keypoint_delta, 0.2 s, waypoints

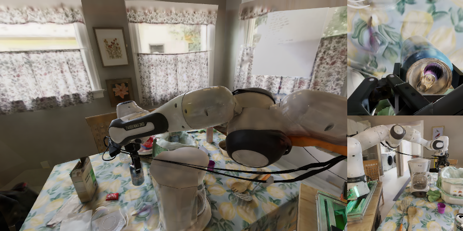R -222 494 572, -2 100 -1, -45 0 89, 67. Camera 663, -2 36 93, 100 7 0

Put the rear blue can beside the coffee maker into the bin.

R511443499505500507504500496
